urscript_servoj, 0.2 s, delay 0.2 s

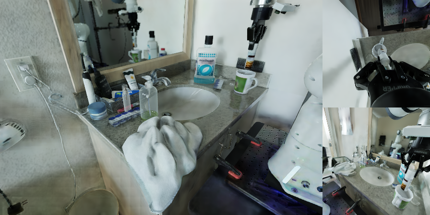R joints -18 -13 -30 -128 -8 115 -36, 312 -368 236, -1 1 -100, 16 99 1, 34. Camera 68 531 380, 60 -63 -50, -73 -69 -1
servoj([-0.3105, -0.2350, -0.5208, -2.2262, -0.1332, 2.0024, -0.6240])
rq_move(157)

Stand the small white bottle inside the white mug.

servoj([-0.3042, -0.1204, -0.5564, -2.3401, -0.0876, 2.2340, -0.6626])
rq_move(254)
